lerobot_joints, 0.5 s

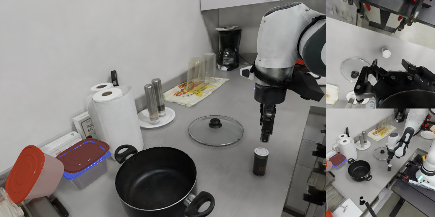R joints 2 6 5 -163 -10 170 1, 356 59 160, 1 1 -100, -26 97 0, 87. Camera 258 596 529, 60 -66 -45, -78 -62 -13
{"j1.pos": 2.1, "j2.pos": 6.1, "j3.pos": 4.6, "j4.pos": -163.0, "j5.pos": -9.7, "j6.pos": 170.0, "j7.pos": 1.3, "grip.pos": 99}

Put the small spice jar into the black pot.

{"j1.pos": 5.4, "j2.pos": 13.6, "j3.pos": -1.0, "j4.pos": -161.3, "j5.pos": -15.8, "j6.pos": 175.8, "j7.pos": 5.8, "grip.pos": 99}
